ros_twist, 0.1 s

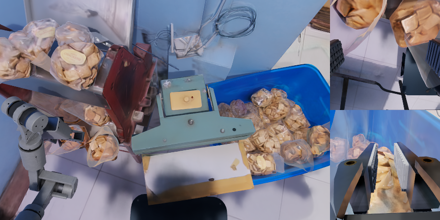R 511 -727 -184, 87 0 -49, -9 -98 -16, 18. L 376 429 78, -1 -1 -100, 1 -100 1, 81. Camera 191 74 896, 36 2 -93, 4 -100 0

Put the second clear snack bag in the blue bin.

right_twist: {linear: {x: -0.054, y: 0.015, z: 0.003}, angular: {x: 0.05, y: 0.09, z: 0.00}}
right_gripper: {position: 0.059}
left_twist: {linear: {x: 0.000, y: 0.000, z: 0.000}, angular: {x: 0.00, y: 0.00, z: 0.00}}
left_gripper: {position: 0.081}
